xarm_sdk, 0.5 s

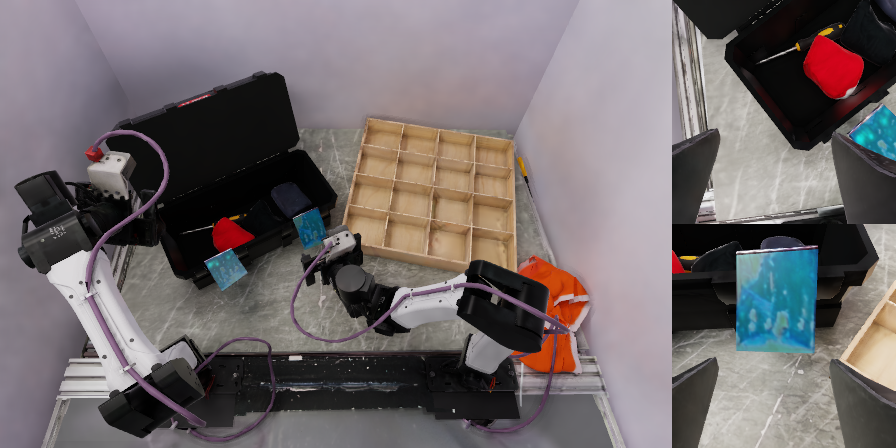R 256 29 124, 88 44 -15, 45 -89 0, 84. L 232 377 287, 76 -12 -64, -15 -99 0, 85. Camera -178 11 956, 52 -2 -86, -1 -100 1
right.set_servo_cartesian([255.6, 29.2, 124.0, -179.6, -81.1, 26.1])
right.set_gripper_position(807)
left.set_servo_cartesian([232.1, 377.3, 286.8, 179.6, -50.0, -8.5])
left.set_gripper_position(815)

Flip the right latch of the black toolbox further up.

right.set_servo_cartesian([290.9, 48.1, 119.6, -171.3, -85.0, 18.4])
right.set_gripper_position(817)
left.set_servo_cartesian([231.9, 377.1, 286.6, 179.5, -49.9, -8.4])
left.set_gripper_position(819)
